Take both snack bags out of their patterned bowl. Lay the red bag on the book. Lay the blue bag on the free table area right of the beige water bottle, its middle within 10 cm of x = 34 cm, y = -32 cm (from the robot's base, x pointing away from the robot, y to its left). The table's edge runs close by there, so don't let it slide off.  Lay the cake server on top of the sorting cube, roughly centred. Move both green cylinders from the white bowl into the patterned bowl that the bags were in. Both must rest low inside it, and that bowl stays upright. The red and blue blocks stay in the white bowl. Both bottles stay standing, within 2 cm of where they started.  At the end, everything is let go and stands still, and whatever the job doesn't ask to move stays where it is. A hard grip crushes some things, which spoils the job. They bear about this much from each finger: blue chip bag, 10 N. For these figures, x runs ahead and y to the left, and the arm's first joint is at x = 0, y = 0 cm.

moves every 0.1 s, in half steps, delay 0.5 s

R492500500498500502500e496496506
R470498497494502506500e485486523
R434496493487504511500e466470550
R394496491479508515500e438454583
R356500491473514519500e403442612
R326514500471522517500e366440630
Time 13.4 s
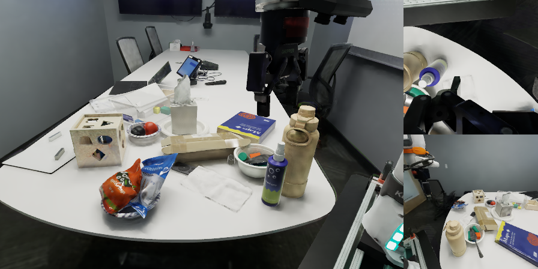C527 R534539351507599490425499434087e638447318

R305536515471530513500e328446634
R294566535476536509500e296460627
R291596555482542505500e273482610
R298622575490546502500e264504585
R314640590500546500500e265528559
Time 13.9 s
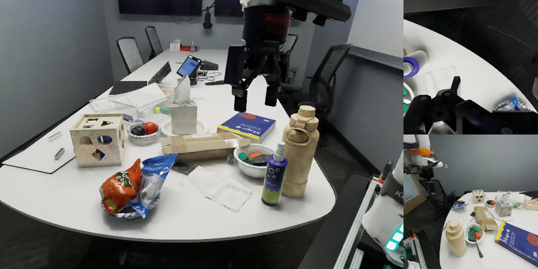C527 R521539352496599483424487436087e632443326

R333644599510544498500e278546534
R355634598516538501500e303558513
R378614591520532501500e334560494
R402586578522526501500e371556482
R429554555516518503500e411542482
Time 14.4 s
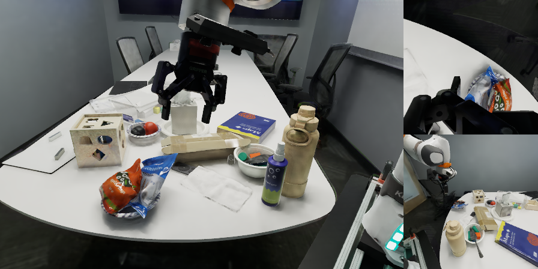C527 R488551360483595475414473457087e602438345

R453526532510512502500e449526488
R469506517504508502500
R480494507500506502500
R486490505
R490492504
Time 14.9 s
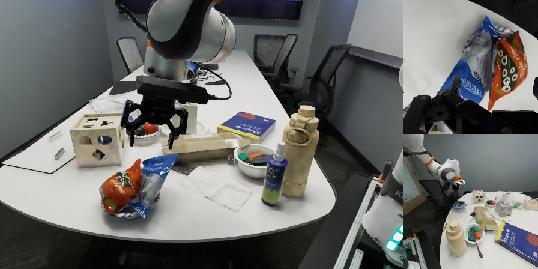C527 R467574377479597490407477472087e572445348

R492494502
R494496500
R496498498
R498500496
hold
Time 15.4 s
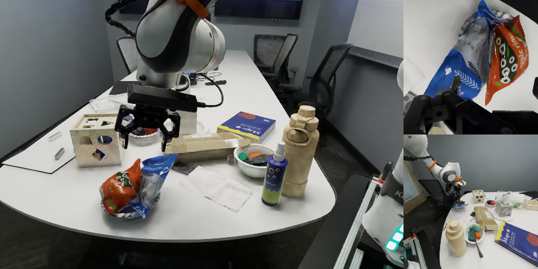C527 R463577380478597493406477474087e566448347

hold
hold
hold
hold
hold
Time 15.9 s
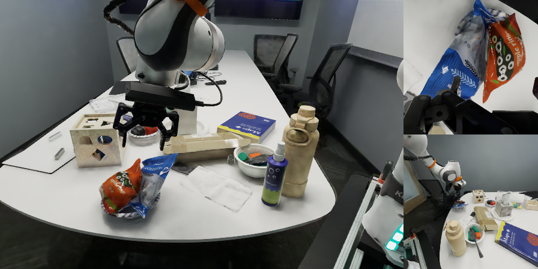C527 R462576380477597493406476476087e566448347

hold
R496524498500500500460
R490548498500502500460
R486568497500502500460
R480574499502500502460
R478568503504498504470
R482548507504498504479
R484536509504496504489
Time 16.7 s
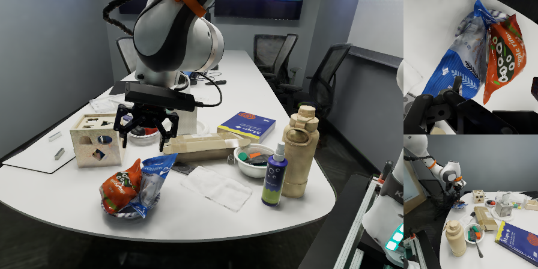C527 R463577380478597493406477477079e565449347

R483528511504496506500
R484524509502496506500
R486522509502496506500
R488522509502496506500
R488522509504496506500
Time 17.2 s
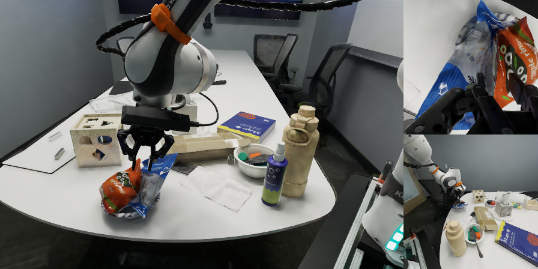C527 R461589378480598492405479479035e558454346

R488522507504498506500
R490520508504498506500
R490514508504496506500
R492508508504496504500
R494502510502496504500
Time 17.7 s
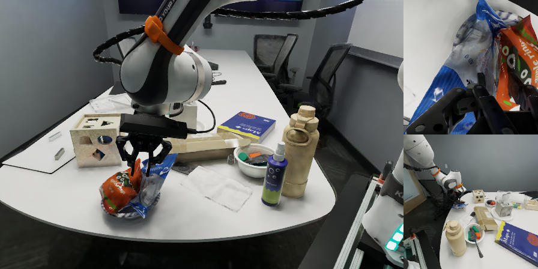C527 R460593378480598492405478479034e555456346

R494500510502496504500
R496500510502496504500
R496502508502496504500
R498502508
R498502504
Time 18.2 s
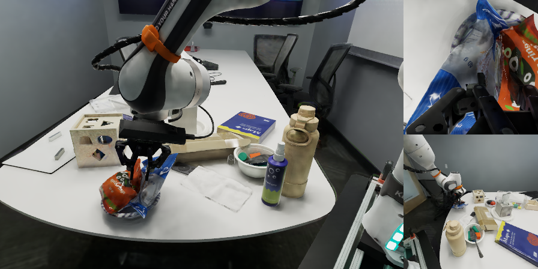C527 R459596378479598493405478479034e553458346

hold
hold
hold
hold
hold
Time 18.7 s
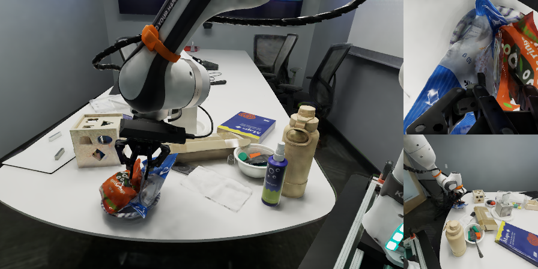C527 R458595379478597493405477477034e553458347

hold
R504500500500502500466
R504500500500502500466
R504500500500500500469
R504498500500500500479
R502498500500500500489
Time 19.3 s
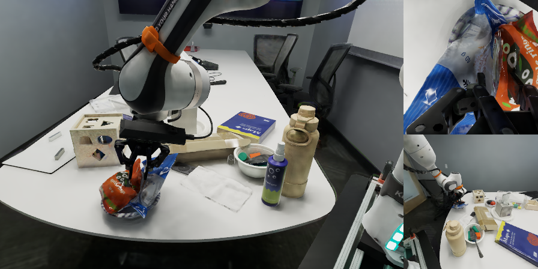C527 R458596379477597493406476477034e553458347

R502498500500500500493
R508466504500500500495
R512436511500500500495
R519394519500500500495
R529360521
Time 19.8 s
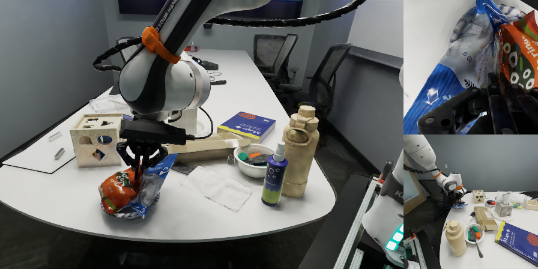C527 R458596379477597493406476477006e553458347

R539340516
R545332512
R542378502496502496495
R536426494496502494495
R529472489498502494495
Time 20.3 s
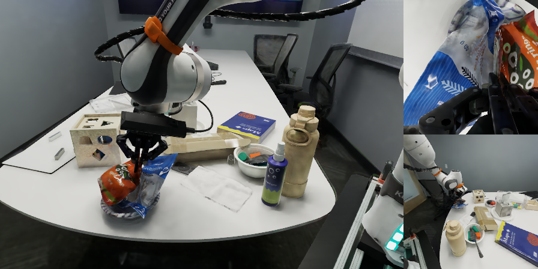C527 R458589382476597494406475477005e556455347

R522498491498502492495
R516504493500502492495
R512500497500502492495
R506496498500502494495
R502494498
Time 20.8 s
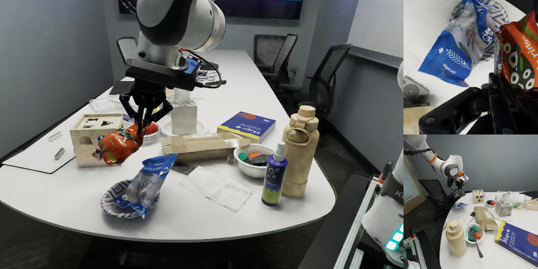C527 R461566385474596493407473476005e571446348

R500492500
R498492502
R496492502
R498494500
R498498500
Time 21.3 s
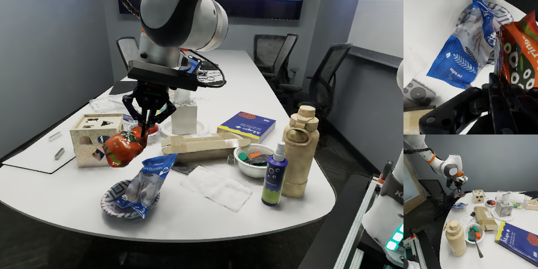C527 R464567384477597493406476477005e572445348

hold
hold
hold
R517502521
R534502540
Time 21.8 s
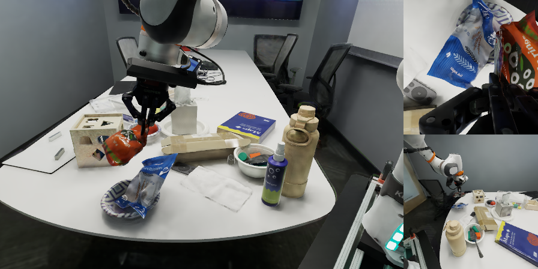C527 R463566384477597493405476477005e572445348

R551502560
R565502573
R573500575
R575498571
R573498567
R571498565
R571498565
R569498565
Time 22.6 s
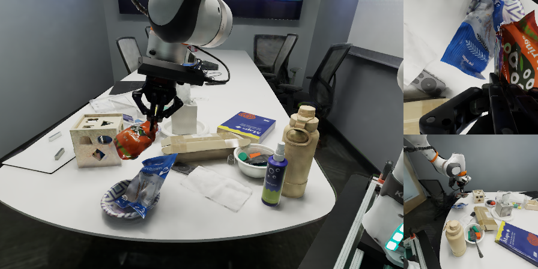C527 R469566393478597494405477479004e574445350

R569498565
R567500565
R567500563498496504496
R565500563498496504496
R563500563498496506496
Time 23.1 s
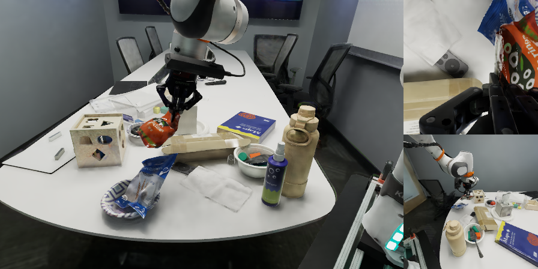C527 R481566408479598494405478479004e578443353

R563498565498496506496
R561500565498498506496
R561500565498498506496
R559498565498498506496
R557498567498496506496
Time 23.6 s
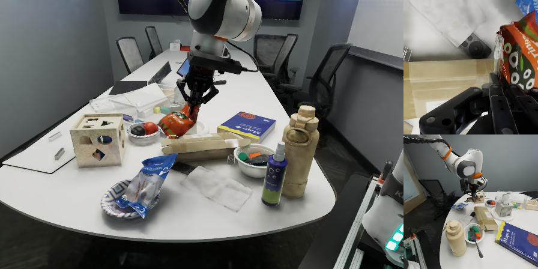C527 R493566421480598495405479478004e582442357

R557498571498496506496
R555498575500496506496
R553500576
R552504580
R550506580
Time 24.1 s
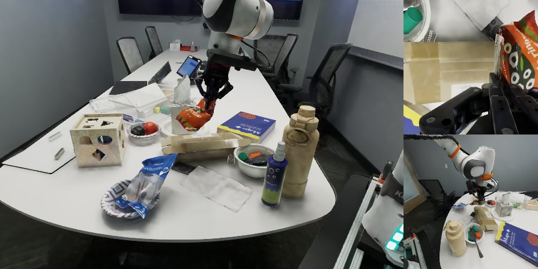C527 R506566434479598494405479479004e584442359

R550510584
R550510584
R550512586
R552512588
R552512588
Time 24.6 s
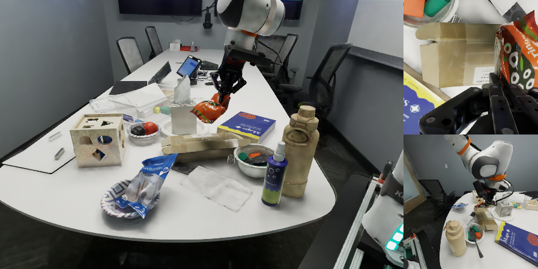C527 R518565446478597493405477478004e585443362

R552510590
R552510590
R552512590
R552512590
R552516590
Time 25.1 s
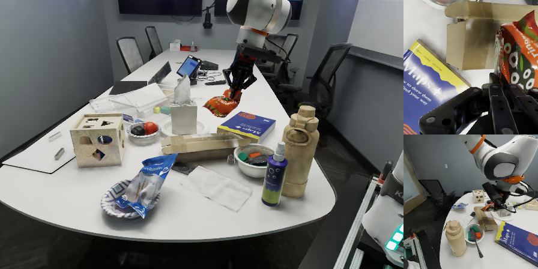C527 R529565460478597493405477478004e583445367

R552516592
R552526590
R552534590
R548550586
R544564584
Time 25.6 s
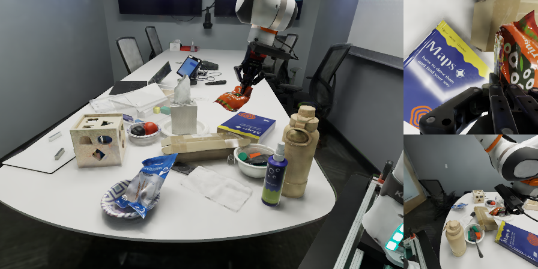C527 R540564473478597493405477478004e580448373

R537578578
R533588574
R517570557
R514570551
R508564544
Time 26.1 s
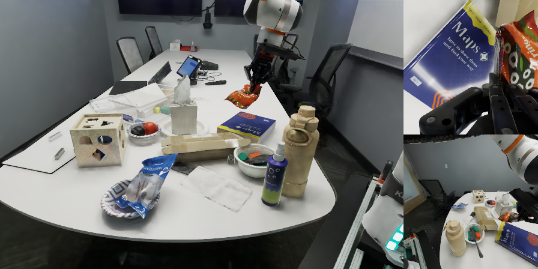C527 R552567486478597493405477479004e577454382

R508560542
R506548536
R505546530
R501544526
R499542524
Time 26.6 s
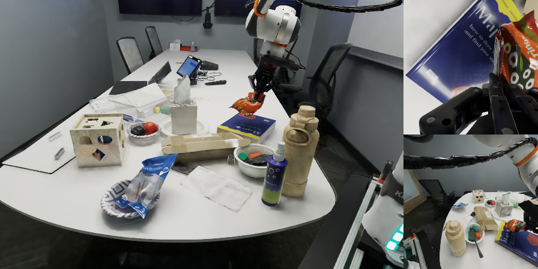C527 R558578494479598493405478478004e574462391

R499542524
R499540524504498504496
R501540524504500504496
R501538524506500504496
R501538524506500504496
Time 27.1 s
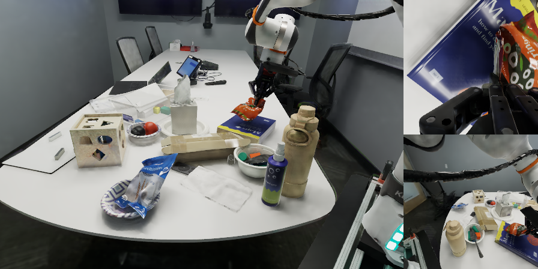C527 R559584497479597492405478478004e573466395

R501532524506500504496
R499528526508498504496
R499522526508498506496
R499520526508500506496
R501520524508500506496
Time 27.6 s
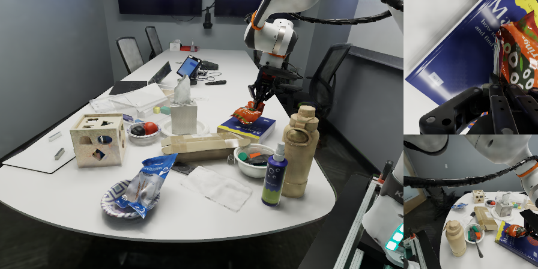C527 R560588497479597490405478478004e572468396

R501520524508500504496
R503518520506500502496
R501514514
R500508508
R498502504
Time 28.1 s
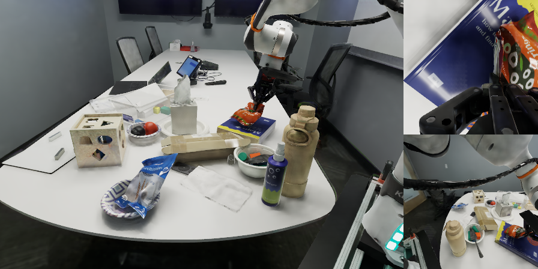C527 R559589497479597490405477478004e572470397

R498496500
R498496498
R500496496
R500496496
R500496496
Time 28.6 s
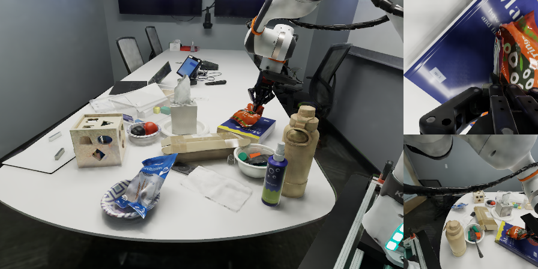C527 R560592500478597493405477477004e572471399

R500496496
R500496496
R500496496
R500498496
R500496496498500500530
R500496496498500500530
R500496496498500500528
R500496496498500500519
R500498494498500500510
R502500494
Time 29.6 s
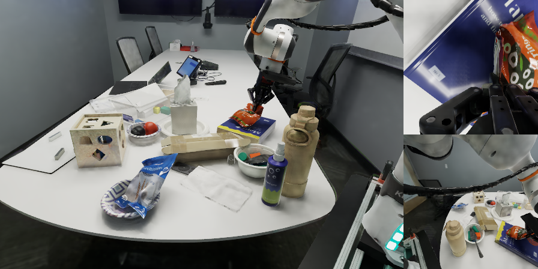C527 R560592500478597493405477477005e572471399

R502500494
R502500494
R502500496
R502500496
hold
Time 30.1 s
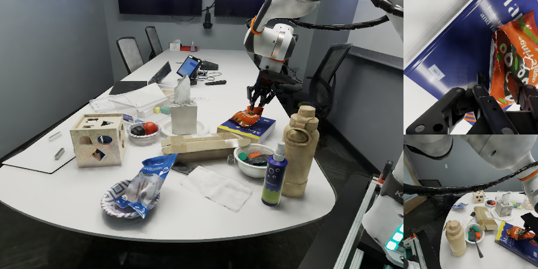C527 R559592500477597494406476477034e572471399

hold
R510472500
R516446503
R520424495502498500500
R521412485502494502500
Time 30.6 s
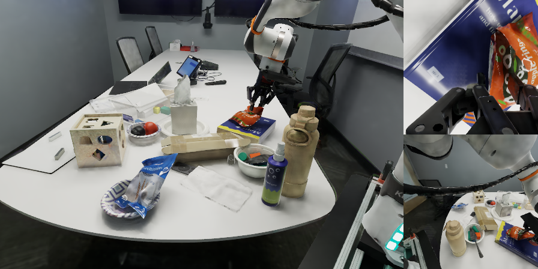C527 R559592500477597493406476477034e573471399

R518430461506480504500
R515452439510464504500
R512478416514452507500
R510494406516446507500
R512500402520444507500
R513500400522442509500
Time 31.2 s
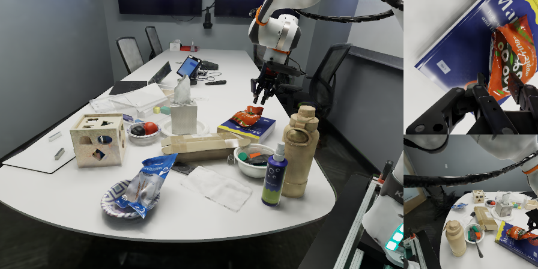C527 R563582500477597493406476476034e575466396

R513498400522442509500
R510494402522442509500
R510492404522442509500
R508492404524442511500
R508492406524442511500
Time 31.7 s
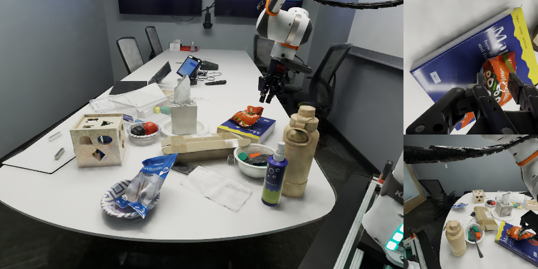C527 R566578486476597491417475450034e581456387

R510492406524442511500
R510492408524442511500
R510494410524442511500
R510498414526442509500
R510502416526442509500
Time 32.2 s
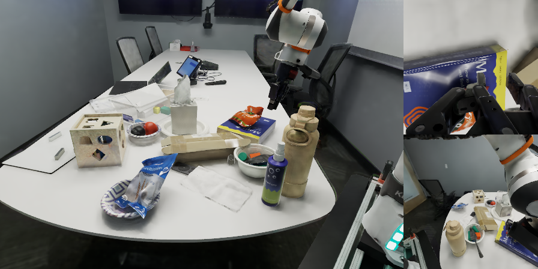C527 R569578469473596490441476423034e589447377

R508506416526442509500
R508508418526444511500
R507512426524446511500
R509512436522452509500
R508510450522460507500
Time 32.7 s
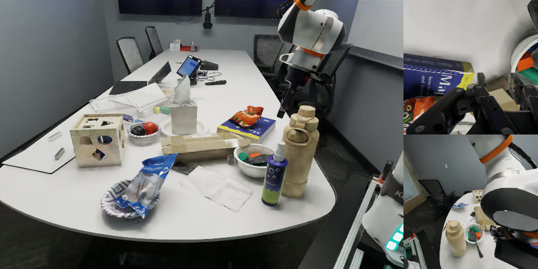C527 R571579451471595489474481405034e599441367

R505504474518472505500
R505504484516478505500
R504504490516480505500
R506506494514482503500
R506506494514484503500
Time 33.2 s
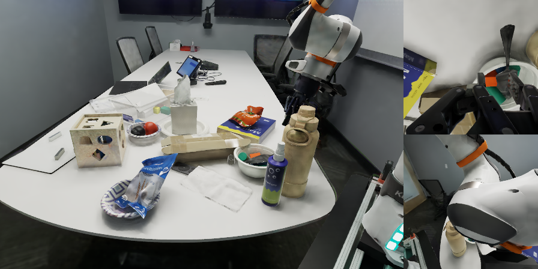C527 R573582435469594487507488401034e607439359

R504504498514486503500
R504504500514486503500
R504504500514486503500
R506502502512488503500
R506500506512492503500
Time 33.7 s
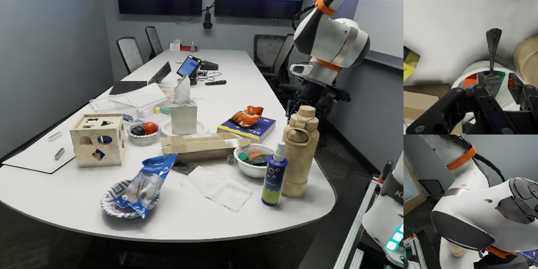C527 R574584428468594486521493402034e610438356

R503498512510496502500
R503496516510498502500
R501496518510498502500
R501496518510498500500
R501496518510500500500
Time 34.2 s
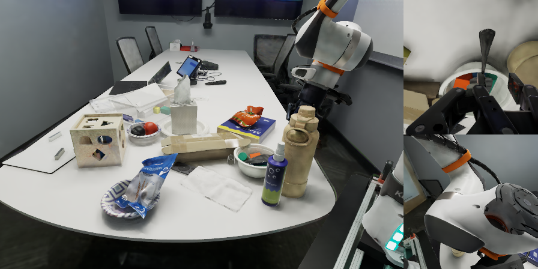C527 R574586425469594486528495404034e611438356

R501496514508500500500
R502498510
R500498506
hold
hold
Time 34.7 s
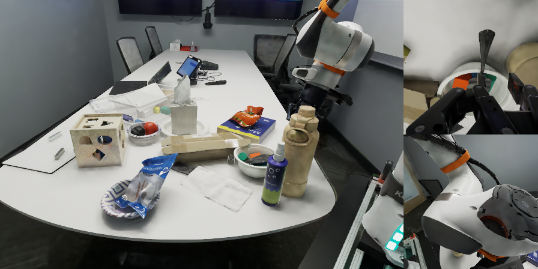C527 R574586425468594487530497405034e612438355

hold
hold
R492520498498500500494
R486536497498498500494
R484552497
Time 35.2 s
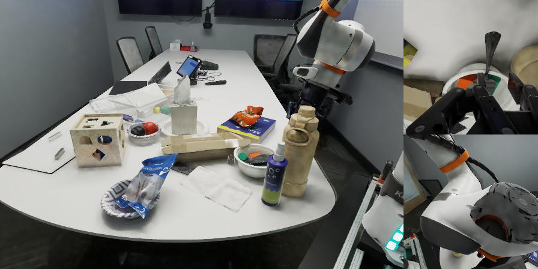C527 R575585427468594490530500405034e612438355

R490560500498496496500
R496560504498496494500
R502546510498496492500
R501538514498498492500
R499532516500498494500
R495530514
R495530512
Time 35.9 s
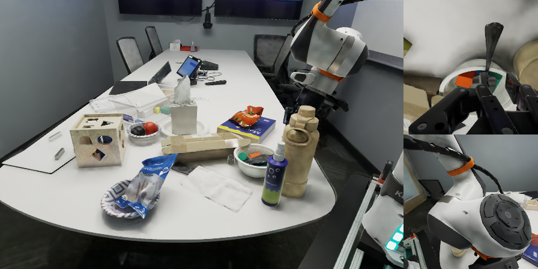C527 R571590424465593490530501405028e607439359

R494530510
R494530510
R494528510
R496522510
R498518510
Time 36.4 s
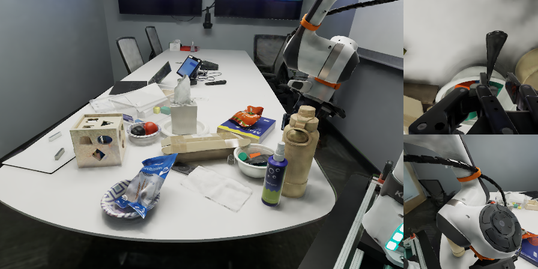C527 R570595424466593490530501405028e600440363

R498512510
R498510510
R498510510
R498510510
R498510508
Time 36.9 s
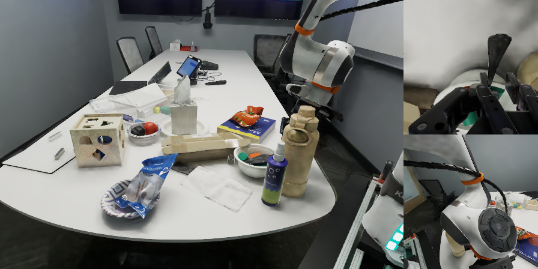C527 R570598424466594490531501405028e595441366

R500508506
R502506502
hold
hold
R500496500
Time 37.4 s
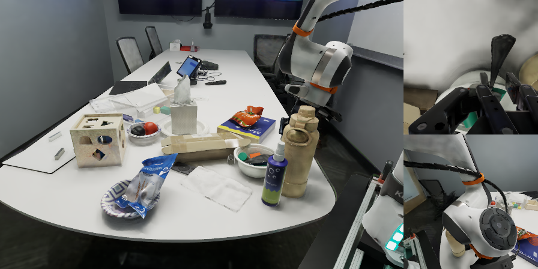C527 R569599425467594490531500405028e594442366

R500494500
R498494500
R498494498
R496494498
R496494498
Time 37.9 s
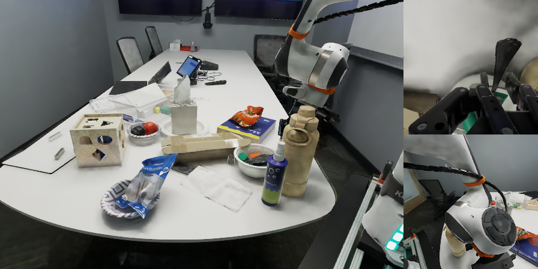C527 R569600425469594489532500405028e592443368

R496494498
R498496498
R498496496
R500498496
R500500494
R500500494
R502502494
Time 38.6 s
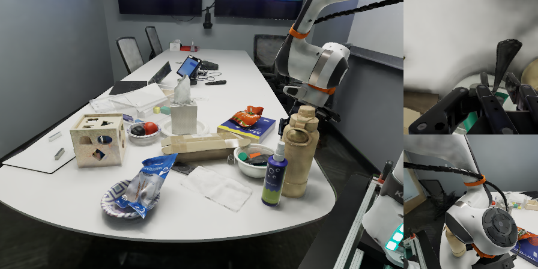C527 R569600426468594490531500405028e592442368

R502502494
R502500496498500500472
R500500498498500500472
R500498500500500500475
R500498502500500500485
R500498502500500500492
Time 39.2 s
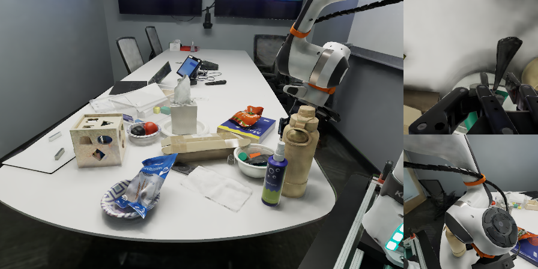C527 R569600426468594490531500405028e593442367

R500498502500500500492
R500464502500500500492
R500430502
R488386501
R472352499502506506492
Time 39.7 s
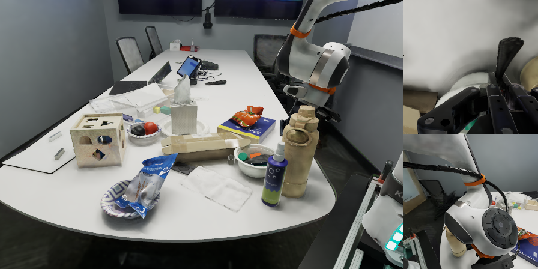C527 R569600425468594489531500405008e593442367

R454334494502506510492
R444326491502506510492
R456374490502506508492
R472426489502504506492
R486472489
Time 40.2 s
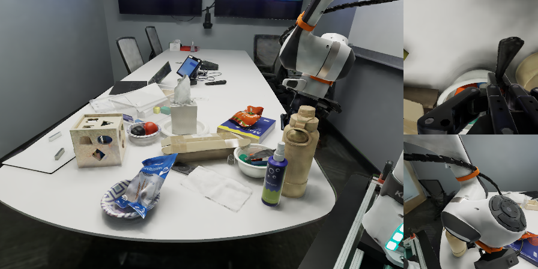C527 R570592427473595487534497406008e601440362

R494500490
R496510492
R494508496
R494506500
R496504502
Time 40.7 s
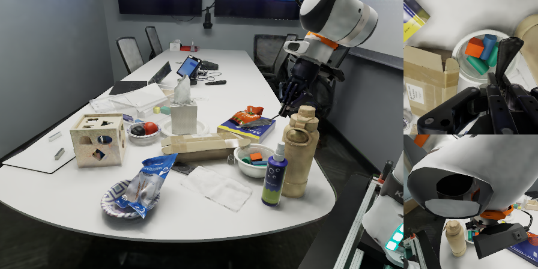C527 R564567427467594490532501405008e623438344

R498504504
R498502504
R498500506
R498498506
R496496506
